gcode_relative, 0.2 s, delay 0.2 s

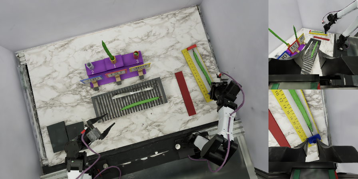R 245 -499 54, 50 -17 -85, -24 -97 6, 32. L 245 96 298, 39 -92 0, -92 -39 0, 49. Camera 236 -21 1342, 11 -3 -99, -27 -96 0

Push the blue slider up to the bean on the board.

T1 G91 G1 X0.3 Y-0.2 Z0.4 A0.0 B-0.1 C-0.1 S32.1
T2 G91 G1 X0.0 Y0.0 Z0.0 A0.0 B0.0 C0.0 S50.4
